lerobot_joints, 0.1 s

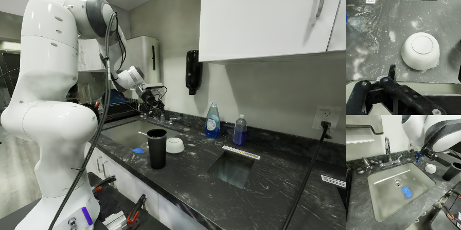R joints 17 14 8 -114 -41 98 -45, 516 57 173, -5 -72 -69, -100 7 0, 88. Camera -101 -460 400, 79 54 -27, 56 -83 -1
{"j1.pos": 16.7, "j2.pos": 13.8, "j3.pos": 8.4, "j4.pos": -113.5, "j5.pos": -41.3, "j6.pos": 97.5, "j7.pos": -44.7, "grip.pos": 100}

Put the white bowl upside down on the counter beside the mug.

{"j1.pos": 15.7, "j2.pos": 13.4, "j3.pos": 8.6, "j4.pos": -113.0, "j5.pos": -38.6, "j6.pos": 100.2, "j7.pos": -46.1, "grip.pos": 100}
